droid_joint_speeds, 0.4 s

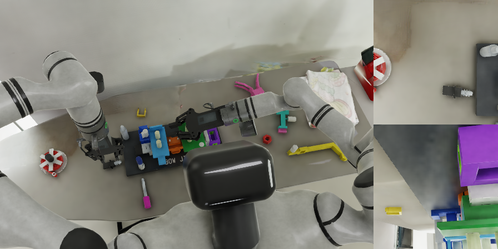R joints 30 99 -112 -72 -64 -59 273, 338 39 100, 8 93 -35, -100 8 0, 20. L joints -72 -49 141 105 74 80 -242, 278 213 133, -1 0 -100, 3 -100 0, 29. Camera -61 85 870, 47 -9 -88, -20 -98 0

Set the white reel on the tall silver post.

[0.29, -0.26, -0.13, -0.21, -0.13, -0.21, -0.28, 0.70, 0.00, 0.00, 0.00, 0.00, 0.00, 0.00, 0.00, 0.53]
